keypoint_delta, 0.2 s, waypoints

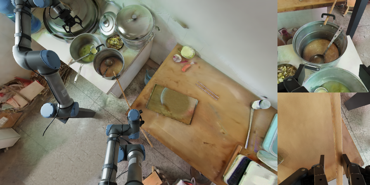R -32 1226 16, 0 100 0, -89 0 -46, 32. L -475 1017 663, 51 67 -55, -73 0 -68, 88. Camera 1295, 0 99 17, 100 0 0

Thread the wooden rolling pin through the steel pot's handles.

R480503538473501483529501512
